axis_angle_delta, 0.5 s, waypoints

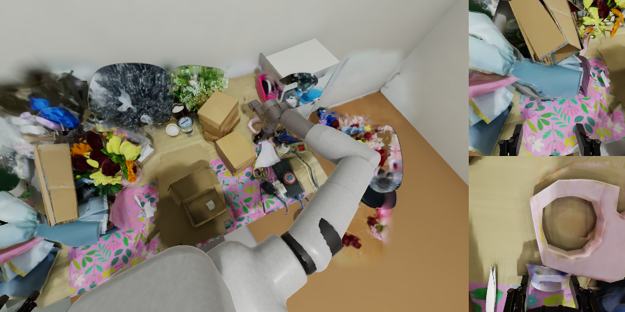R 407 -473 13, 11 -1 -99, -11 -99 0, 54. L 261 426 255, 74 -35 -58, -40 -91 3, 70. Camera 73 -107 861, 36 -22 -91, -53 -85 0

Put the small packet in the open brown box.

right position: -0.7 1.2 8.2; rotation: 0.09 -0.95 0.30 9.1; gripper: 4.8
left position: 0.0 0.0 0.1; rotation: -0.47 -0.87 0.14 0.2
